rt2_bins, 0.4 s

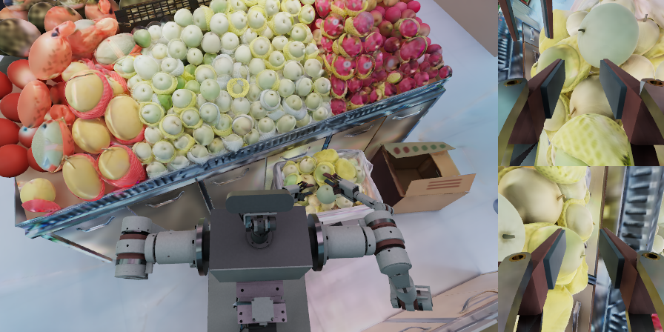R 419 -362 867, 70 47 -54, 48 25 84, 33. L 376 -280 834, 37 -78 -51, -69 13 -71, 34. Camera -199 24 2222, 46 0 -89, -3 -100 -2

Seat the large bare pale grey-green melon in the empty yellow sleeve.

0 84 74 122 113 127 116 142 128 128 128 128 128 128 145
